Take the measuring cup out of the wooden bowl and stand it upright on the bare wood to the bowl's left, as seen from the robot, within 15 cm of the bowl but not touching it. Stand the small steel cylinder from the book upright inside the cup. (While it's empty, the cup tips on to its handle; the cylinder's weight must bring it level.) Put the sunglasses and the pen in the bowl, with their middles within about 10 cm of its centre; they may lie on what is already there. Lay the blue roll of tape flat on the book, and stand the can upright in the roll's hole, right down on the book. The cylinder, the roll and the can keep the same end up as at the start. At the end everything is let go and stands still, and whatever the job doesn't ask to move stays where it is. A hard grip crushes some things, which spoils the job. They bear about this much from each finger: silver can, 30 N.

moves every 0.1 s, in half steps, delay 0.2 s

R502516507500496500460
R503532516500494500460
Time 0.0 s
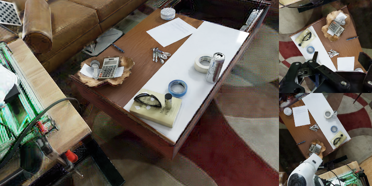C552 R436511412506600497461506592088e353433324

R504564531500486500460
R508590545500480500460
R509624560499470502470
R511648572499462502480
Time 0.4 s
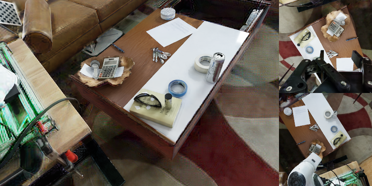C552 R436517415506600497457506590055e356432327

R515664579497452503490
R515672584497446503500
R519674585497440503500
R519674587497436503500
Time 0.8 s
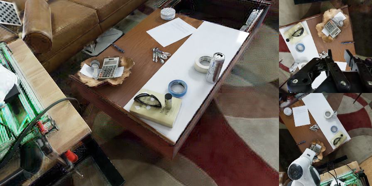C552 R437539425505600498440505580034e368429337

R520672589497432503500
R520670594497430503500
R521670598499428504500
R522672603498428506500
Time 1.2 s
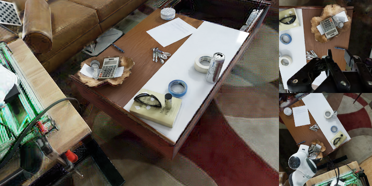C552 R439564435505600497418506556034e386431354

R523674603500426506500
R525676606501426504500
R527678605501426504500
R528678603501426503500
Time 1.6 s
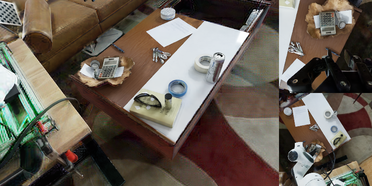C552 R439588447503600497403503523034e405442372

R530680603501428503500
R532680604504428501500
R531680606504430501500
R533680607504432501500
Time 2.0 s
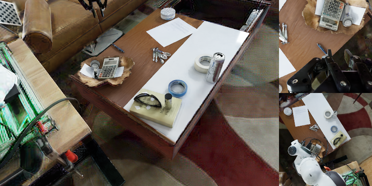C552 R441613459501600497401500487034e419461388

R533680607504438499500
R533680607504442499500
R530672602503448497500
R530664595503454497500
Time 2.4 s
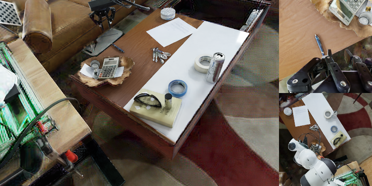C552 R442638471499600499410498457034e426485398

R528636584501464496500
R528610573501472496500
R526582560501480496500
R525562551501484496500
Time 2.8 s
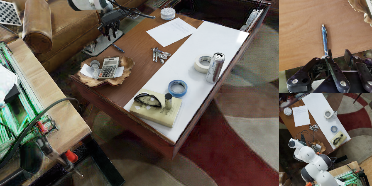C552 R444660480498600500420498440034e427508403

R523538538501490496500
R520520528499494497500
R517506519
R512498515
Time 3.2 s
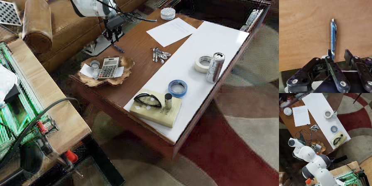C552 R445668485499600500423499436034e425520404

R509496511
R507496509
R506498506
R503500503
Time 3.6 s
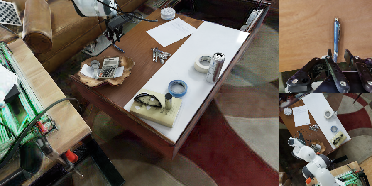C552 R446668486499600500423499436034e425522404

hold
hold
hold
hold
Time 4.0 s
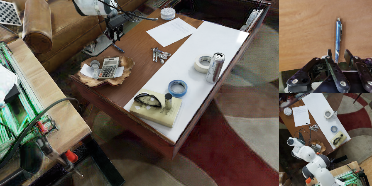C552 R447668487500600499424499435034e425523404

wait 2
R501502498500498500500
R502508494
R502508494
R505512493500498500500
R507516492502496501500
R506514494
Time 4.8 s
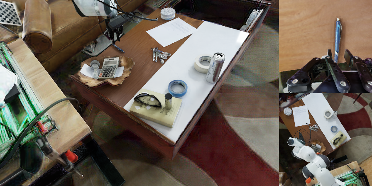C552 R446669486500600499425499434034e424524404

R509516493
R509516493
R508512494503498499500
R507514498
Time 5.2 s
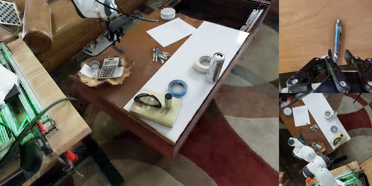C552 R447670485499600499426499433034e424525404

R506516500
R506520502
R506522502
R506524502e483522505
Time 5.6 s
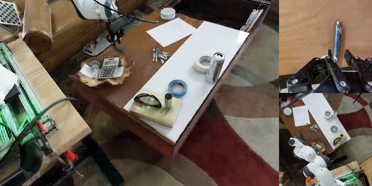C552 R447672484500600498426499433034e424527403

R505524504e481524506
R504524506
R503522510
R503522510
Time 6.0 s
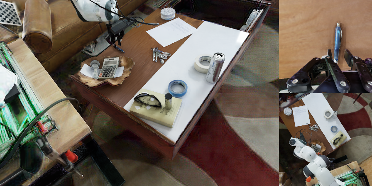C552 R447675484500600498427498432034e423530403

R504520508
R504520506
R504520506
R504518506
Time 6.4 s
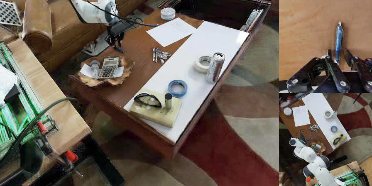C552 R447677484500600498427499432034e422532403

R504518506
R503522503
R502526501
R500500500500500500500
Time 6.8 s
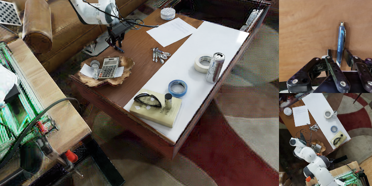C552 R448679485500600499427500432034e421534403

R500500500
hold
hold
hold
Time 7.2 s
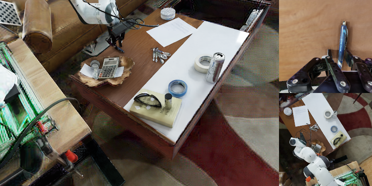C552 R448679486501600500427500432034e421535403

hold
R501496498
R501490498
R501492498500500500486
R501496496500500500486
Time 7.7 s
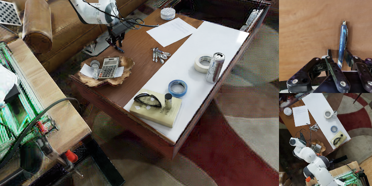C552 R448679486500600499427500432034e421535403

R501496496500500500468
R499498496500500500479
R499496496500500500480
R498498495500500500490
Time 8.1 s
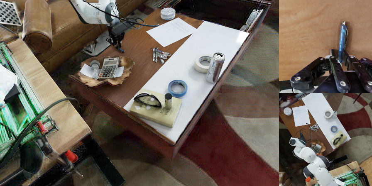C552 R448678486501600500427500432011e421535404

R498498495500500500492
R498498495500500500492
R498498495500500500492
R497498497
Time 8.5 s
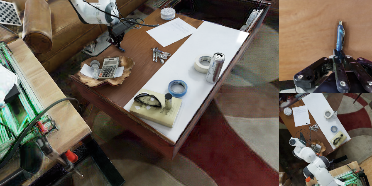C552 R448678486501600499427500432008e420535404

R497498497
R499498497
R499498497
R499484497
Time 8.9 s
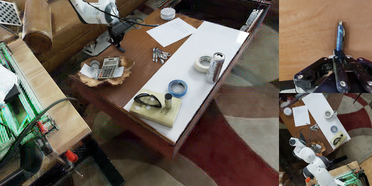C552 R448678486501600499427500432008e420534404

R498472499
R501438498
R502406494
R507396473499510502493
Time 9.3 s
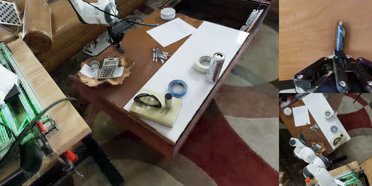C552 R448677485501600499428500431008e422530404

R509398448499516502493
R514416405499534502493e534358488
R512434373499548502493e530364481
R512446343499566502493
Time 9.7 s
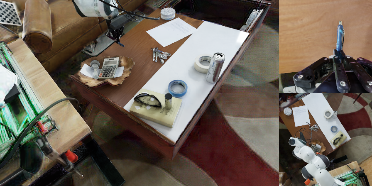C552 R451665481501600500424501435008e425516404

R508448331499578502493
R507444329501586503493
R503440334501590503493
R499440349501584503493
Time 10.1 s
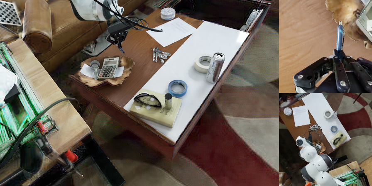C552 R456660456502600499406501466008e429500401

R496444365503574503493
R494454394503560503493
R493462415503550503493
R494488445503532503493
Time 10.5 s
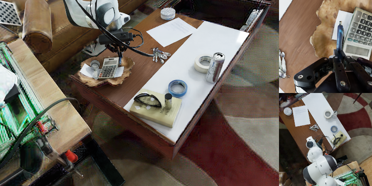C552 R460654431501600498400501506008e432489396

R494512468503520503493
R492546497504510501493
R494572517506504502493
R493580532
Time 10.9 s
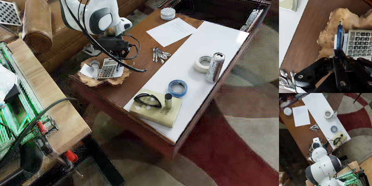C552 R460653418500600497402501520008e434487393

R495582539
R499574540
R501564540
R503548541
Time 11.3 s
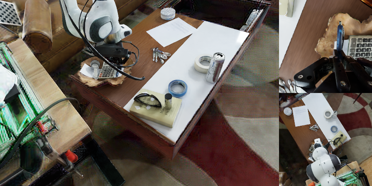C552 R459660416500600497402500521008e436492393

R504536544
R504526544
R502522543
R501522540
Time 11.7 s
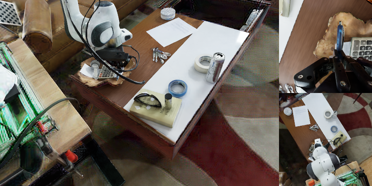C552 R459664417500600497402500521008e436496394

R499522540
R498520537
R500516532
R502508520
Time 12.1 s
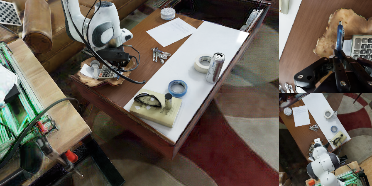C552 R459665419500600498402500521008e436497394

R504502508
R504498501
R501496496
R499494496
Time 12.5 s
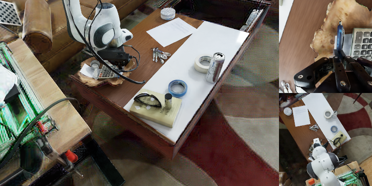C552 R459667422500600500402500521008e436500394

R498496493
R498496495
R498496495
R498496495
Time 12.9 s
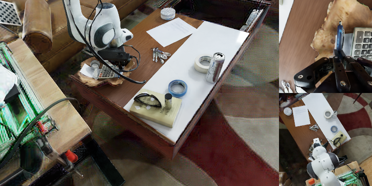C552 R459667422500600500402500521008e437500394

R497496497
R497496497
R497496497
R497494497
R497494497
R499494497
R498494499
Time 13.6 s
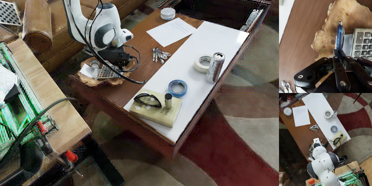C552 R459667422500600500402500521008e437500394

R500494500
R500496500
hold
hold
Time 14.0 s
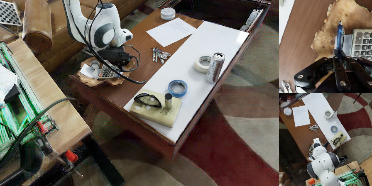C552 R459666422500600500402500521008e437499394

hold
hold
R500500500500500500514
R500500500500500500511
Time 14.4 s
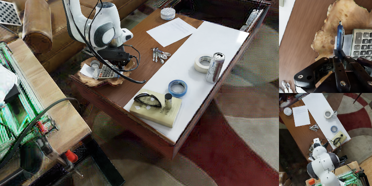C552 R459666421499600499402500521008e437499394

R500498500500500500510
hold
R500484500
R500470500
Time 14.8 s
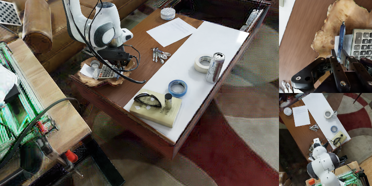C552 R459666421499600499402500521018e437498394

R494444504
R488422504
R477428507498514499500
R468442508498528499500
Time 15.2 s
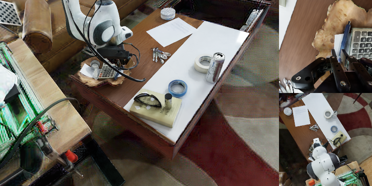C552 R459661422500600500402500521018e436494394

R451462513498558499540
R438478519498582499540
R430488524498600499540
R431492529501610498538
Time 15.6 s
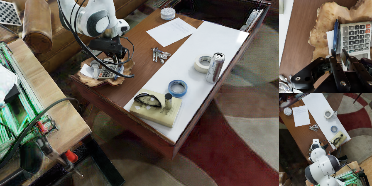C552 R454654424499600499410499543030e431487396

R437492529501614496528
R445492525502618494518
R450492523500618494509
R452492522500618494500
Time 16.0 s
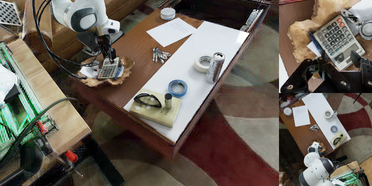C552 R442653428497600498447500585068e423485402

R452492523501618492500
R452492523501618492500
R449492525501618492500
R447492526501616492500
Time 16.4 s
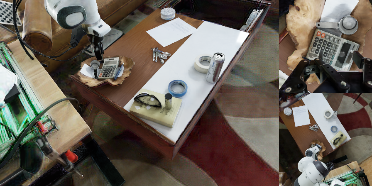C552 R433652431497600499504501600069e415485407

R448492527501604492500
R450494527500592494500
R464498525502568494500
R476500521502548494500
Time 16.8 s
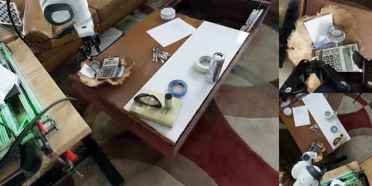C552 R423651434498600499555502583069e406484411

R494502513501528496500
R504504508501516496500
R511504504501510496500
R511504504501506496500
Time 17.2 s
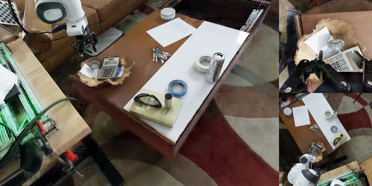C552 R418650436499600499569501572069e401483412

R511504504501506496500
R511504504
R511504504
R509506503
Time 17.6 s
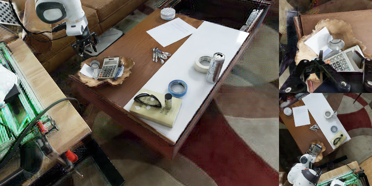C552 R419650437499600500571501570069e400483412

R506506500
R504506499
R503508497
R503508499
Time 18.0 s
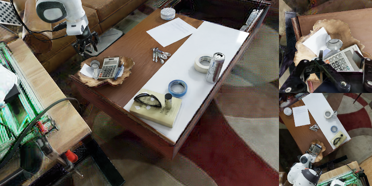C552 R420650437499600500572500569069e400483413

R503506499
R502504501
hold
hold
